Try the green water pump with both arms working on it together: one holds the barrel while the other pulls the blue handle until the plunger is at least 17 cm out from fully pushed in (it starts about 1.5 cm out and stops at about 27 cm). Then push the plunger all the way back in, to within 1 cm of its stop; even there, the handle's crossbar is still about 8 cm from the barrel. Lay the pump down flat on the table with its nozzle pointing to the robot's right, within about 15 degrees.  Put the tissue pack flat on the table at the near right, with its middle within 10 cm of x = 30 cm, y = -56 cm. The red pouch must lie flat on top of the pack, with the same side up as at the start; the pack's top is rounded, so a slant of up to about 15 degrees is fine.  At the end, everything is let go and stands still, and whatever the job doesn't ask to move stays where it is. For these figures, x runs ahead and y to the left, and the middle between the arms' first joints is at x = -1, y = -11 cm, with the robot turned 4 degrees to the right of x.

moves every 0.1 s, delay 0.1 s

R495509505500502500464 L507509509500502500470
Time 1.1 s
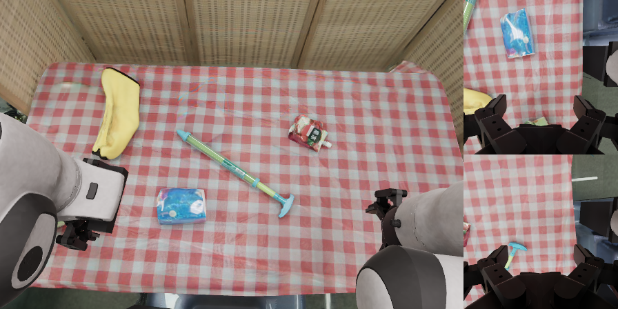C571 R568638259501600500489500401085e553552143 L443638272497600499486498401085e429552156

R490518510500505500464 L514518518500505500470
R487525514500506500468 L519525524500506499475
R487524514500506500477 L518523524500505499484
R488521513500506500486 L516519522500505499495
R487522513500506500495 L518521521500505500500
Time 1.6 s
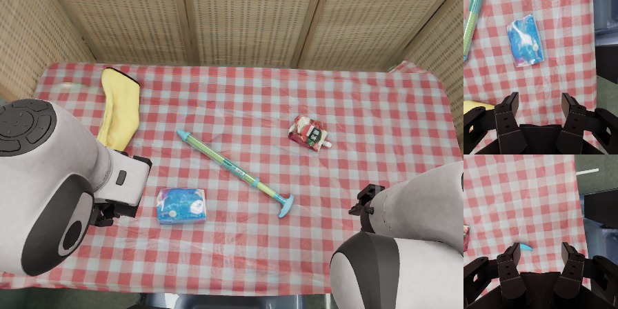C571 R563647264501600500480500402052e553549150 L449648280497600499478499402055e430547169

R487523513500505500500 L519523522500505500500
R488523513500505501500 L518522523500505499500
R488522513501506501500 L517521523500506499500
R488522514501506500500 L517521523500506499500
R487522513500506500500 L518522522500505500500
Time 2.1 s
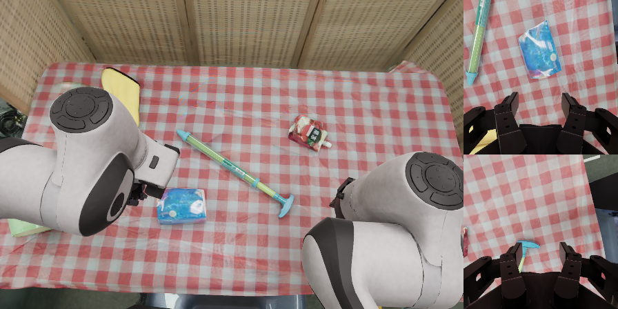C571 R557659271501600500470500405049e553546163 L458659291498600499468499405056e433544187

R486523513500506500500 L518521522500505500500
R487522514500506500500 L517521522500506500500
R487522513500506500500 L517522523500506499500
R488522513500505500500 L517522523500505499500
R489522514500505500500 L517522523500505500500
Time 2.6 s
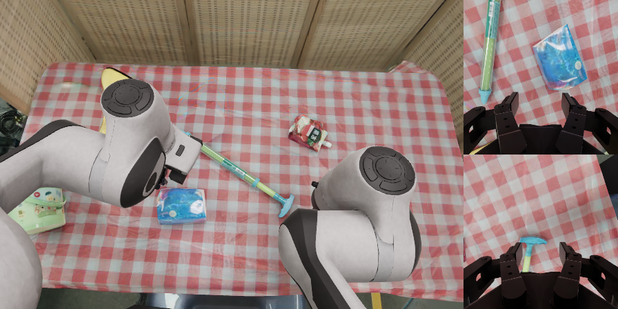C571 R551671277501600500460500408049e553544178 L467670302499600500459499409056e437546206

R489522514500506500500 L518522522500505500500
R489522514500506500500 L517522522500505500500
R489522514500505500500 L517522523500506500500
R489523513500505500500 L517522523500506500500
R489523513500505500500 L518522522500505499500
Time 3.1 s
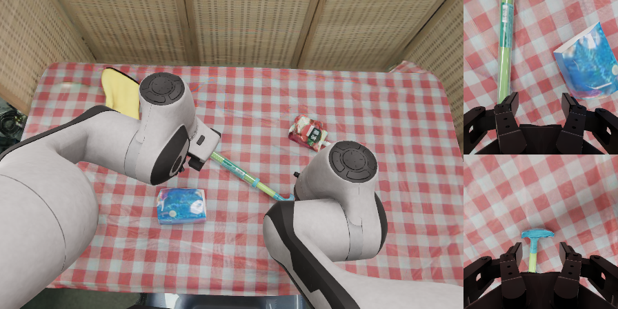C571 R545682283500600500451500413049e554546193 L476682313499600500450499413056e442551222

R489523513500505499500 L517523521500505499500
R494513508 L509513513
R495512507501502500500 L508512511
R495512506 L508512511501501500500
R494517506500501500500 L510517513500502500500
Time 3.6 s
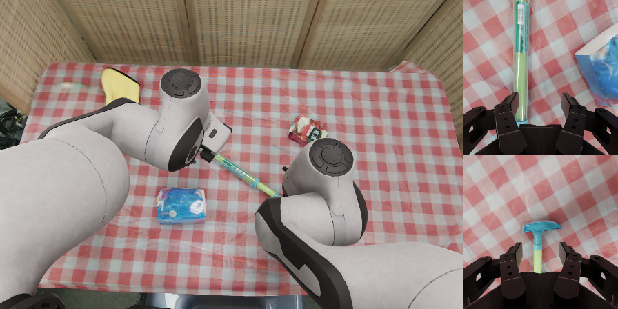C571 R541691288500600500445500416049e554549204 L482690321500600500445500416056e445557233

R496511505 L507513508
R498506505 L504507506
R498506503 L504506504
R497509502 L504510504
R498508503 L504509505
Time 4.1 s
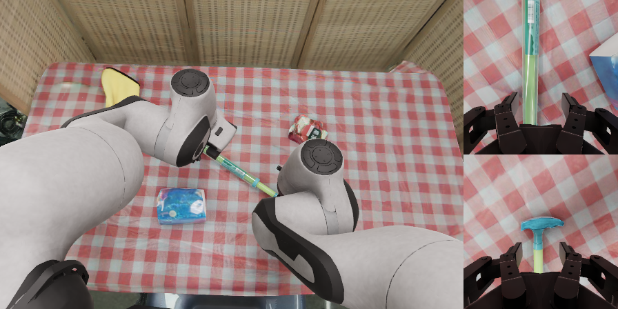C571 R539696289500600500444500417049e555551210 L485696324500600499444500417056e447561239

R499505503 L503506505
R498505503 L503505504
R498506503500501500500 L503507504500501501500
R498507503 L503507504
R499504502 L502504503
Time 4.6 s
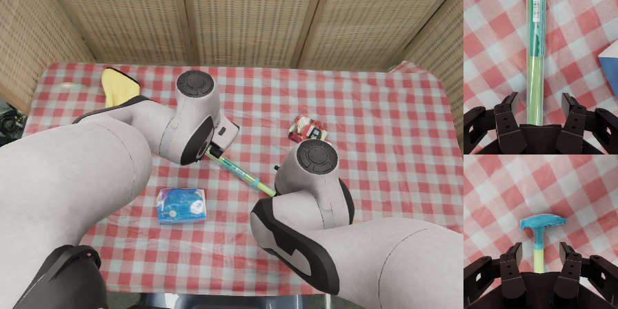C571 R538699291500600500444500417049e555552214 L487699326500600499444499417056e448564242

R499502501 L501502501
hold
hold
R502509501 L502509502
R503518502 L503518504
R502516502 L503516504
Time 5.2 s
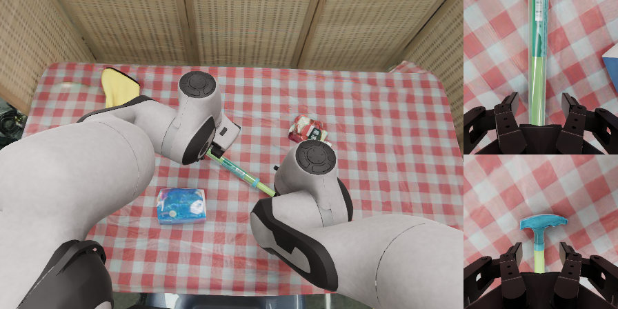C571 R539701291500600500444500417049e555553216 L487701326500600499443499418056e449565243

R500513502 L501512503
R499509501 L500508501
R500510500 L500509500
R501510501 L501510500
R501506502 L500507501
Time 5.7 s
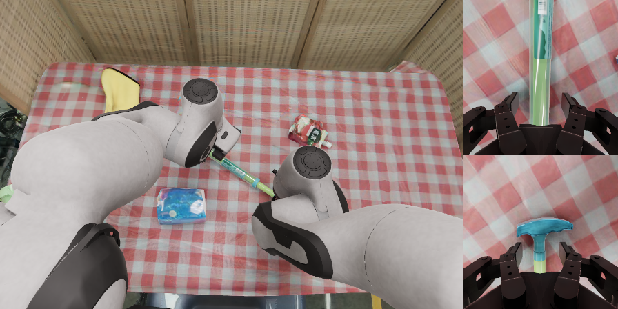C571 R539708291500600500444500417049e555557222 L488708327500600499443499418056e451569247

R499504501500500500460 L500504501501500500460
R499503501500500500460 L500503501501500500460
R500501501500500500460 L500501500500500500460
R500501501500500499464 L500500499500500500460
R500501500500500499473 L500500500500500500469
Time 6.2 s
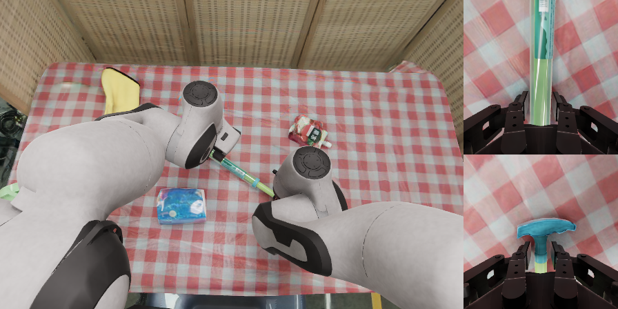C571 R539709291500600500444500417023e555557223 L488709327500600500443500418028e451570247

R500501500500500500482 L500501500500500500474
R500502500500500500484 L500501500500500500474
R500502500500500500484 L500501500500500500474
R500495500500500500484 L500494500
R500488500 L500487500
R500488500 L500488500
R500493498 L500493498
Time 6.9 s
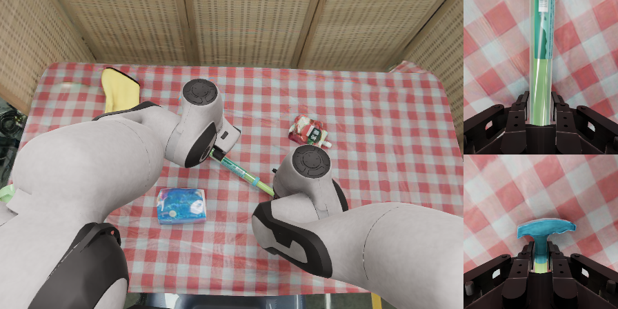C571 R539707292501600500444500417017e555557222 L488707328500600501443500418026e451569247

R500500498 L501501498
hold
hold
hold
R510499493
R519499487
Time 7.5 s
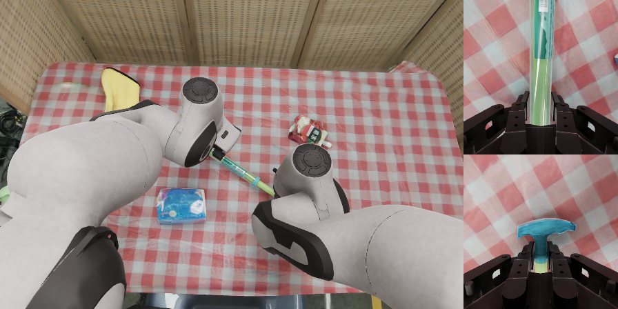C571 R539706291501600500444500417017e555556220 L488706327500600500443500418026e450568246

R528500481
R528500481
R527500481
R527499481
R527499481
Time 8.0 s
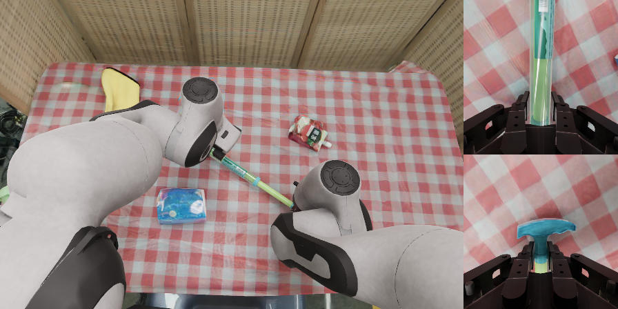C571 R552706283500600500444500417017e559553215 L488706327500600500443500417026e450568246

R527499481
R527500481
R527500481
R527500481
R527499481
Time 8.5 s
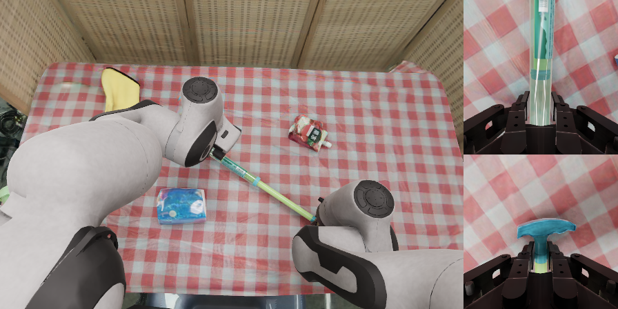C571 R567706272500600500444500417016e562551210 L488706327500600500443500418026e450568246

R526499482
R524499483
R519499487
R515499490
R501499499
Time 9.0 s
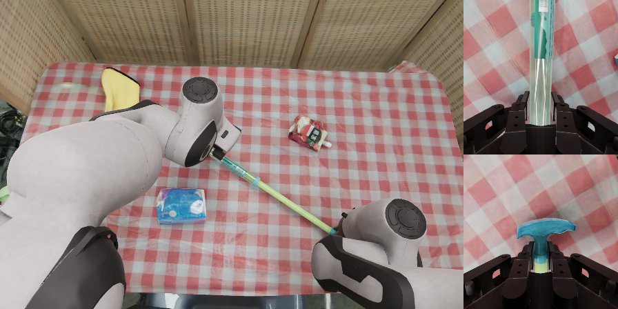C571 R577706265500600500444500417017e564550206 L488706327500600500443500418026e450568246

R491499506
R479499513
R473500518 L501500499
R470501520 L502500499
R471501520 L501500499
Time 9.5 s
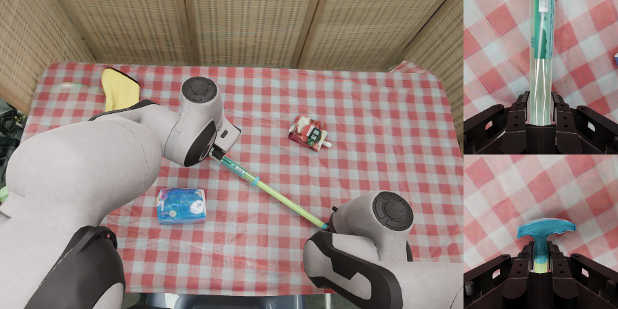C571 R570706270500600500444500417017e563550208 L488706327500600500443500418026e450568246

R471501519
R471500519
R471500520
R470500520
R470501519
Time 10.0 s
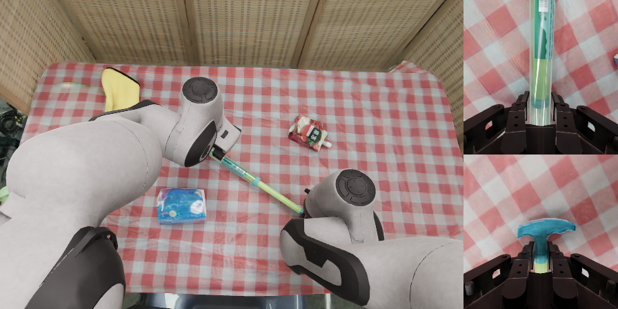C571 R555706280500600500444500417017e559552213 L488706327500600500443500418026e450568246

R471501519
R483501512
R486500510
R486500509
R481500512
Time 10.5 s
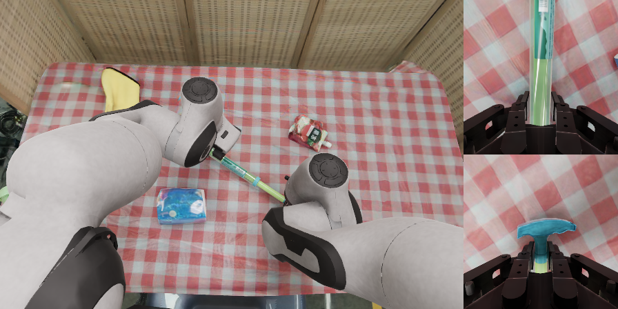C571 R545706287500600500444500417017e556554218 L488706327500600500444500417026e450568246

R486501509
R492501505
R493501504
R491501506
R491501506
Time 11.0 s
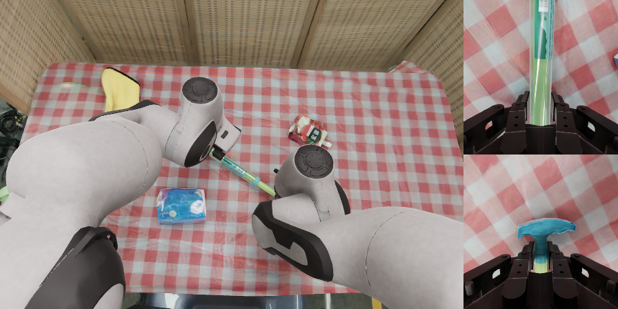C571 R539706291500600500444500417017e554556220 L488706327500600500444500417026e450568246

R493501504
R494501504
R493501504
R494500504
R496500502
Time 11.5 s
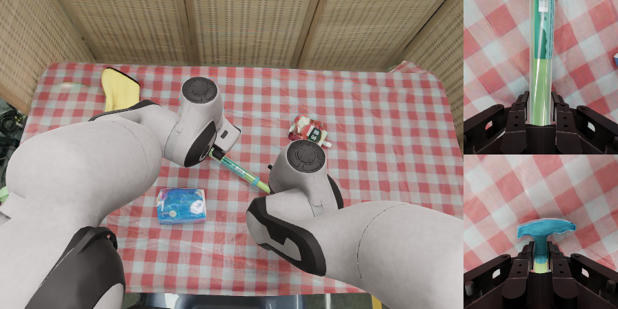C571 R536706293500600500444500417017e554557221 L487706327500600500444500417026e450568246

R497500502 L502500499
R497500502 L502501499
R497500502 L502501499
R497500502 L502501499
R497500502 L502500499
R497500502 L502500499
R497500502 L502500499
R498500501501500500533
R499500501501500500533
R500500500500500500532
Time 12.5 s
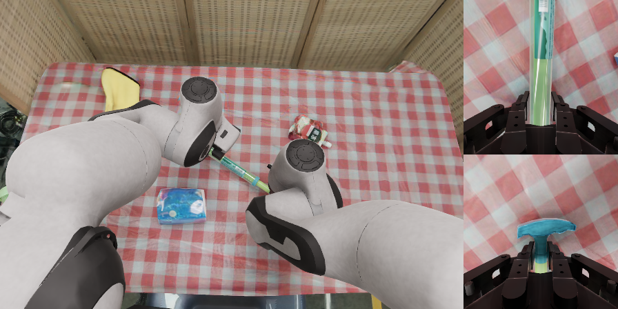C571 R536706294500600500444500417022e553557221 L488706327500600500443500418026e450568246

R503501497499500500523 L497500501
R503486498500500500515 L495500502
R501470499500500500507 L498500500
R501456497 L501491499500496500490
R501455496 L502481499500491500490
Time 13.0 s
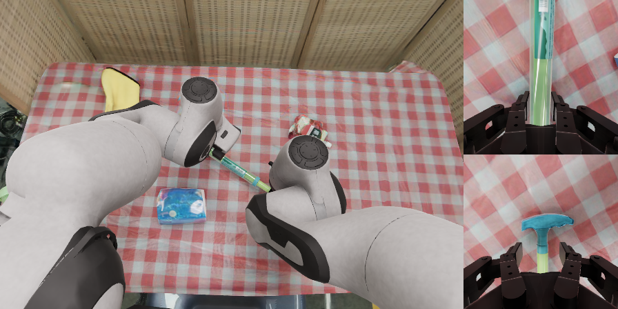C571 R536698294500600501444501417049e554554216 L488706327500600500445500417026e450567245

R502458497 L501468499500487500490
R502458497 L501464498500485501490
R501460498 L502474497500484501490
R501463498 L503484497500484500490
R501475498 L502494498500489500490
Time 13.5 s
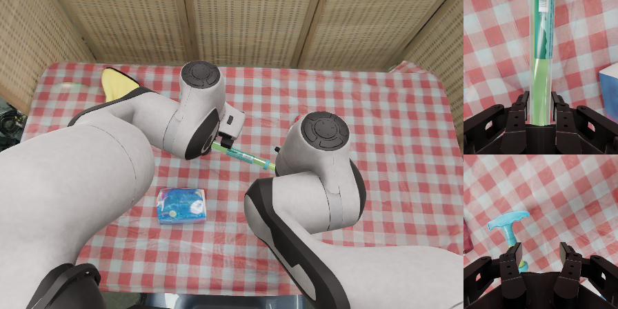C571 R536674294500600501444501417050e553547198 L490691327500600500470500404026e450561238

R502481497499499500535 L501493499500487500490
R502485496499499500535 L502491498500482500490
R504485493499497500532 L504491497500481500490
R506486489500494500524 L504493497500481500490
R507491486500493500515 L503496497500481500490
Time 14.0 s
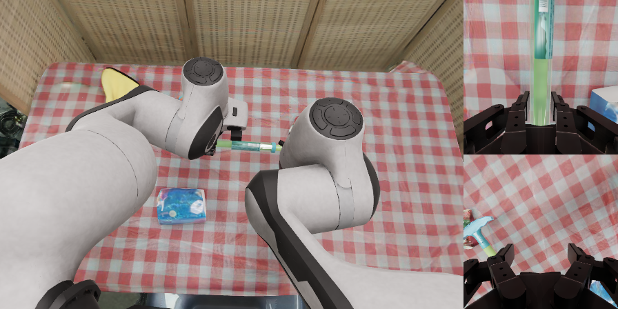C571 R537665292501600500448500414079e553545190 L491688326500600500501500400026e451560235

R507495485500492500506 L503496497500481500490
R507497485499492500500 L503496497500481501490
R508498485499492501500 L504496497500481501490
R507499485499492501500 L504497498500481500490
R507500485500492501500 L504497498500481500490
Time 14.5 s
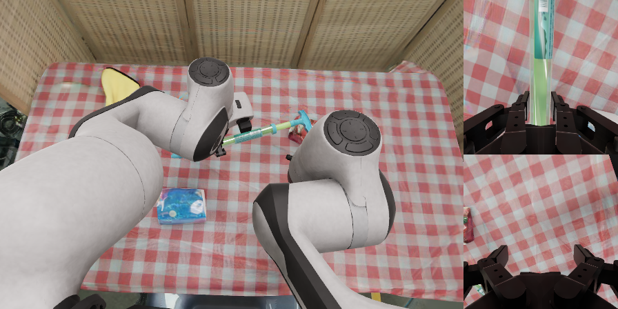C571 R540664286500600500460500408085e553544183 L493686325499600500533500406026e453559234

R506500485500492500500 L503497498500481500490
R507499485500492500500 L504497497500481500490
R506499486500492500500 L504498497500481500490
R507500486500492500500 L503499497500481501490
R507501485500492500500 L504499498500481501490
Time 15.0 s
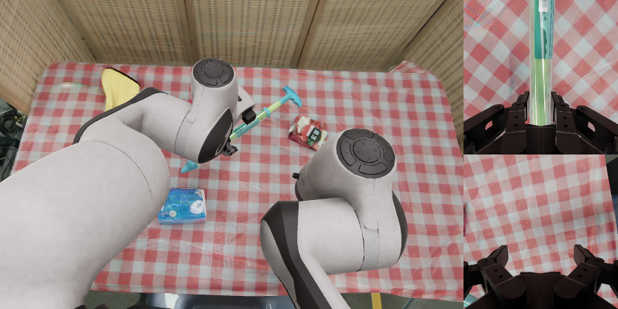C571 R543663280501600500475500403085e553544176 L495686324500600499564500423026e454559232

R507500485500492501500 L504499498500481500490
R507500486500492501500 L504499498500481500490
R507500486500492500500 L503499498500481500490
R506500485499492500500 L504499497501481500490
R506500485499492500500 L504499497501481500490
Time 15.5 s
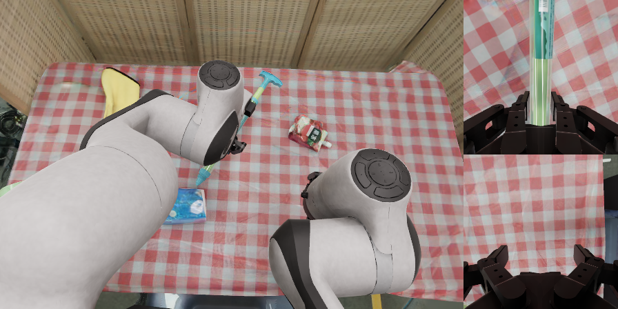C571 R546664272500600500491500400085e554545168 L498685322500600499589500454026e456559231

R507499487500493500500 L504499498500481500490
R507500488500493500500 L504500498500481500490
R505500489500494500500 L504500498500481500490
R504500491500496500500 L504501498500481501490
R503500495 L504501498500482500490
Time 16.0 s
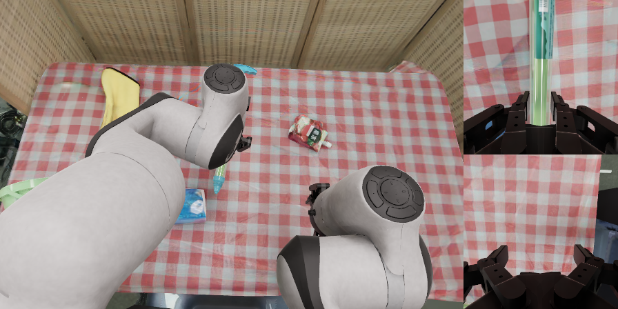C571 R548663268500600500502500400085e555545163 L499685321500600499599500485026e458559230

R501500497 L504501499500481500490
L504501499500481500490
L504501499501481501490
L505501499501481501490
L504502499501481500490
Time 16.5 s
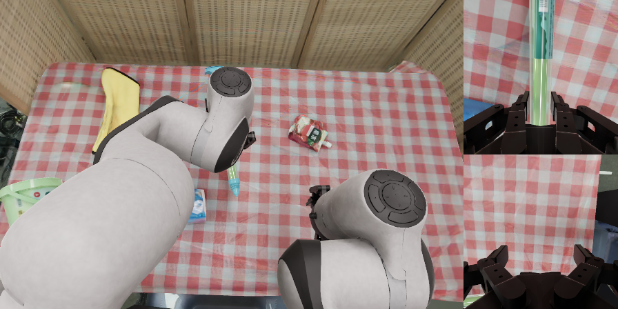C571 R548663267500600501503501400085e555546161 L502685319500600499598500521026e460559229

L503503499500481500490
L503503499500481500490
L504503499500481500490
L505503498500481500490
L504504499500481501490
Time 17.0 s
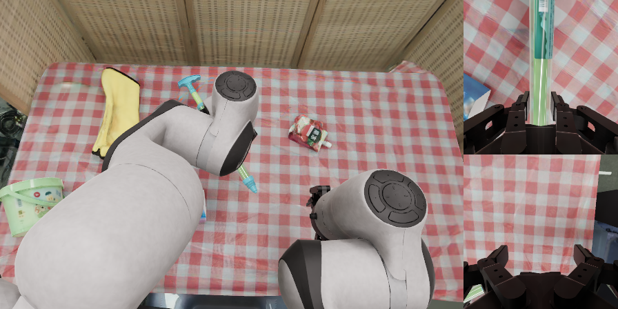C571 R548663267500600500503500400085e555546161 L503687318500600499584500554026e462559228

L504504500501481501490
L504505500501481500490
L503507499501481500490
L502509499500481500490
L503510499500481500490
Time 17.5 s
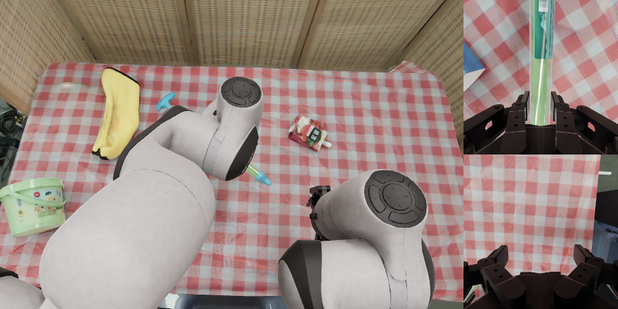C571 R549663267500600500503500400085e556546161 L505689316500600499560501580026e465561228

L503515500500481500490
L502520501501481500490
L501528501501482500490
L500533501501482500490
L499529502500486501490
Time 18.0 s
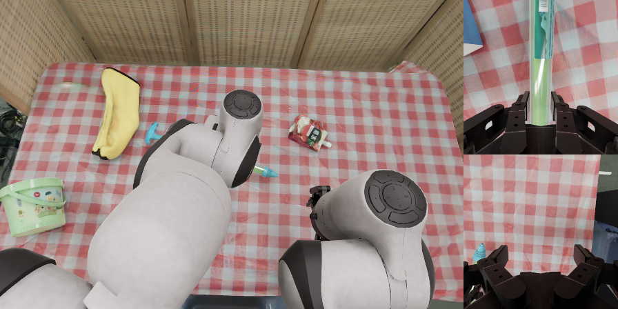C571 R549663267500600500503500400085e556546161 L506700315500600499528500596026e470565230

L500522503500489500490
L502510503500494500490
L500506501
L500503501501500500529
L500502502501500500529
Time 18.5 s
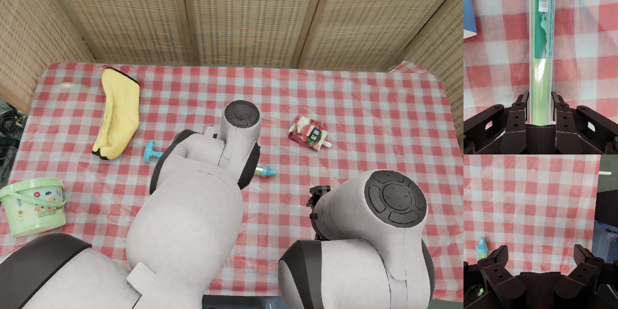C571 R549663267500600500503500400085e556546161 L506708315500600499515501599026e475570233

L500501501500500500529
L500501500500500500520
L500489501500500500510
L500477501
L497465499
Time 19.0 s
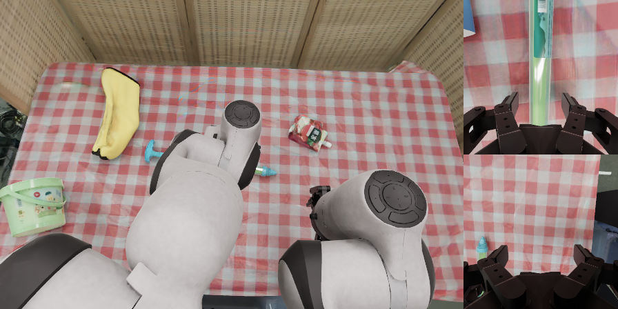C571 R549663267500600500503500400085e556546161 L507705316500600500516500599055e473568232

L494463498
L493470498
L491472498500502501500
L489471497
L488470497500502500500
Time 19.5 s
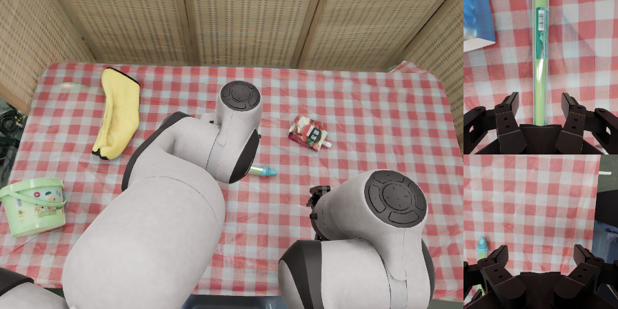C571 R549663267500600500503500400085e556546161 L504689315500600500517500599055e467561226

L491480497
L492487497500502501500
L492489498
L491485498500502500500
L491486498
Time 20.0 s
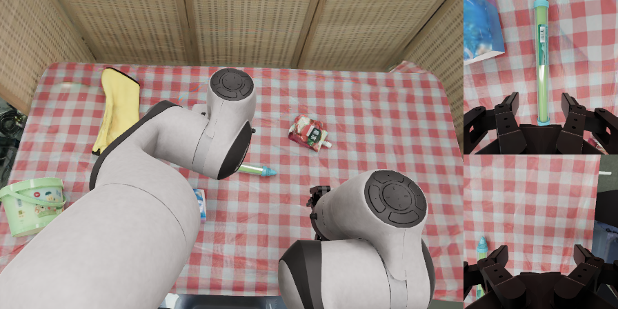C571 R549663267500600500503500400085e556546161 L500678315500600500520500598055e461556222

L493492498
L495494499
L495494499
L495493499500501501500
L495493498
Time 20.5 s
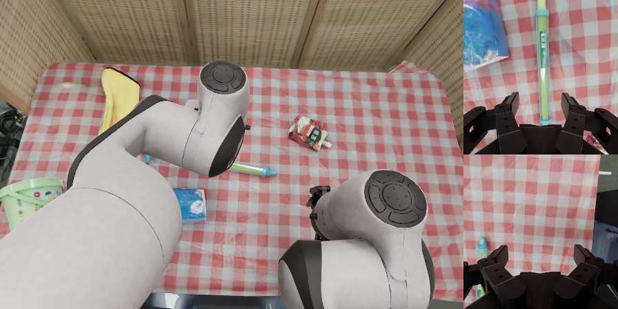C571 R549663267500600500503500400085e556546161 L498675314500600500521500598055e457554220

L496494498
L496497499
L498499500
hold
hold
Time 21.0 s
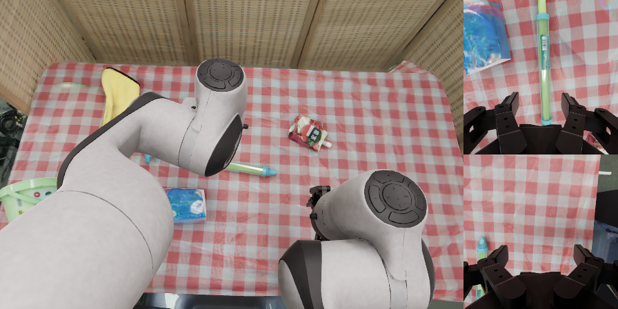C571 R549663267500600500503500400085e555546162 L497673314500600500522500598055e455552219

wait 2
R490503503 L488491498500500500530
R481506505 L477481496500501500530
R472509508 L470474493500501499526
R472510509 L472475493500500500516
R473509509 L474481493500500500507
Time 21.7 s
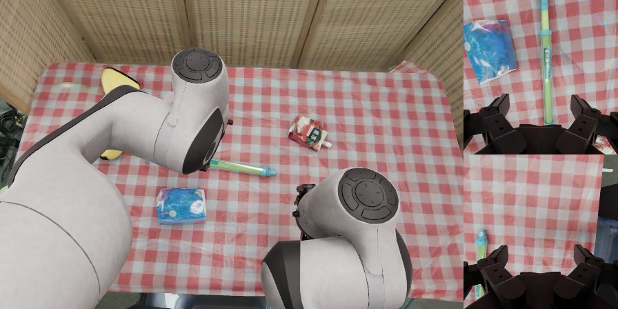C571 R541666268501600500503500400085e555545166 L488665313500600500522500597081e448549215

R473509509 L474481494
R473509509 L471481493
R473509509 L470482493
R473508508 L470485493500502500500
R473508508 L470487493
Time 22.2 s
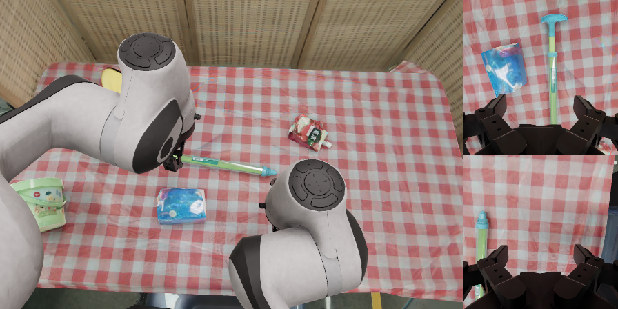C571 R527670272501600500503500400085e553544176 L473656310500600500522500597085e435546207

R473509508 L468488493
R473510509 L468490492500502500500
R473509509 L467493492
R473508509 L467494492500502500500
R473509509 L467495493500503500500
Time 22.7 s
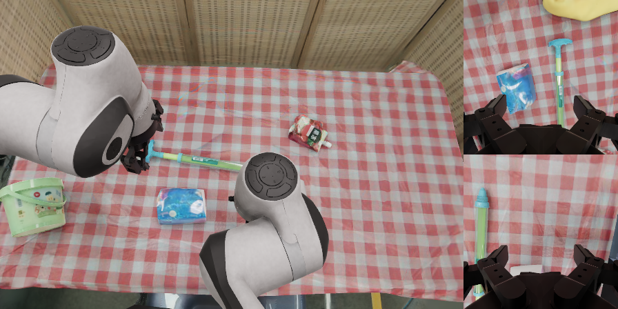C571 R514674276500600500503500400085e550545186 L456651307500600500525500597085e425545200

R473510509 L467496493
R473510509 L467498493500502500500
R474508509 L467498492500503500500
R474509508 L467497492500503500500
R473510508 L467496492500503500500
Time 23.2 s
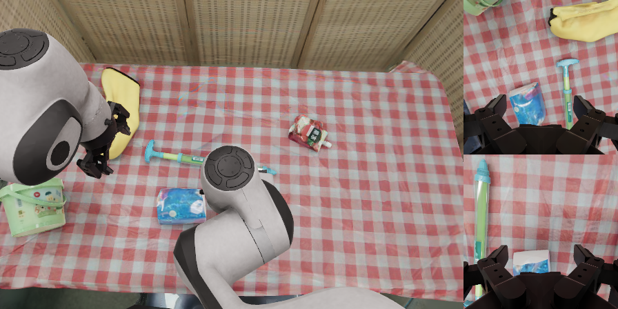C571 R500678280501600500503500400085e546547197 L438649304500600499529501596085e418545194

R473513508 L467497493
R474513508 L468497493500503499500
R486509506 L481499496
R488508505 L484499496
R488509505 L484499496500501501500
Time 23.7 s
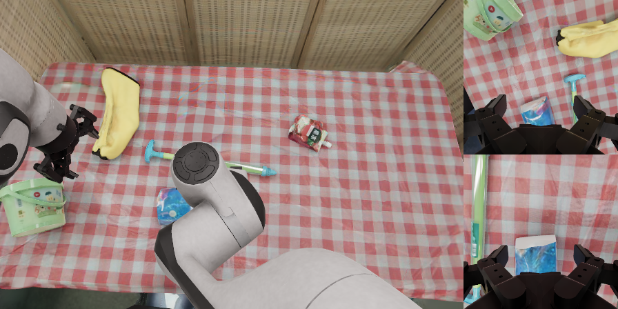C571 R490683283501600500503500400085e543551207 L424647301501600499533501595085e414546188

R484512505 L478498495501502500500
R490509503 L487498496
R495506503 L492499497
R495506502 L493500499
R493508502 L490499499
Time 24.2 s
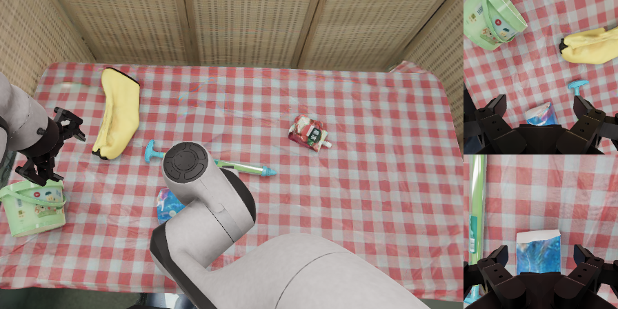C571 R485687285501600500503500400085e541553211 L416647300500600500534500594085e412547186

R494507503 L490500498
R495505503 L493500498500501500500
R495505503 L494499498
R495506502 L493498498
R496506502 L493498498500501500500
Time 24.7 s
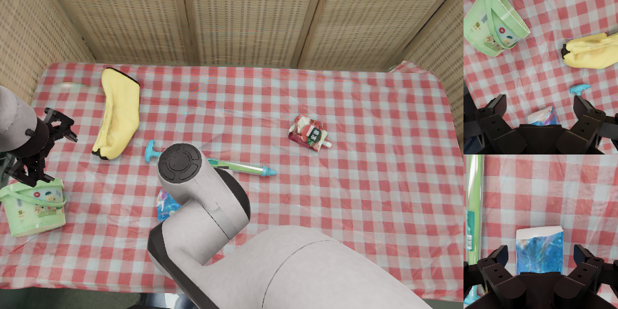C571 R483689285501600500503500400085e540554214 L412647299500600500534500594085e412547185

R497504502 L496499499
R498502501
R499501501
hold
R499501501
R499501501
R499501501
hold
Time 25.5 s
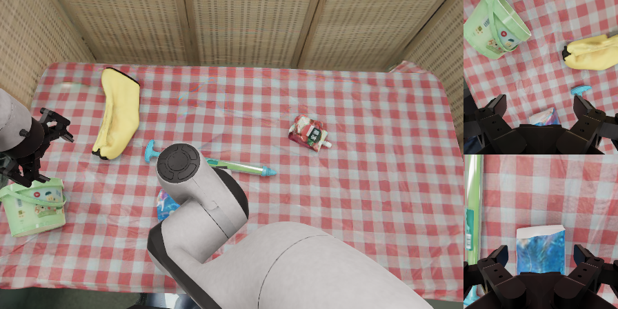C571 R482691286501600500503500400085e540555215 L411646299500600500535500594085e412547185

hold
hold
R499509500
R498518500
R498525500
R498523501
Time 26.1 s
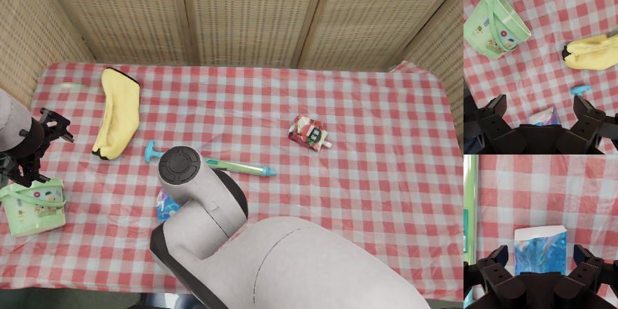C571 R482696285500600500503500400085e539557218 L411646299500600500535500594085e412547185

R499517501
R499515501
R500511501
R500509501
R500504500
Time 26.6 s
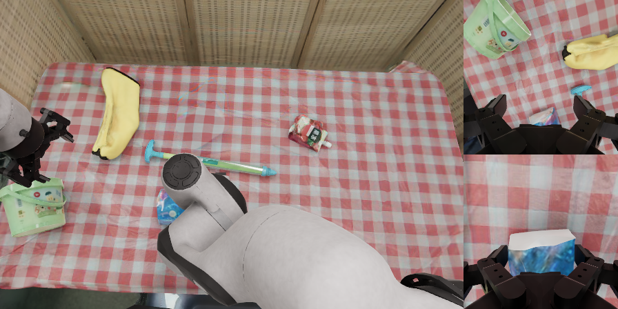C571 R481704286500600500503500400085e536561223 L411646299500600500535500594085e412547185

hold
R500500500500500500460
R500500500500500500460
R500501500500500500460
R500502500500500500460
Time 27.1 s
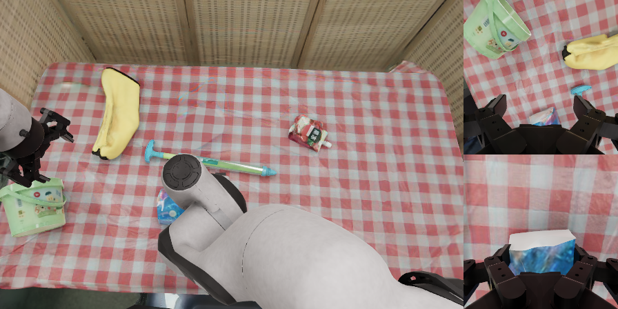C571 R481704286500600500503500400075e536561224 L411646299500600500535500594085e412547185

R500502500500500500460
R500502500500500500460
R500497500
R500491500
R501480499
R503471498
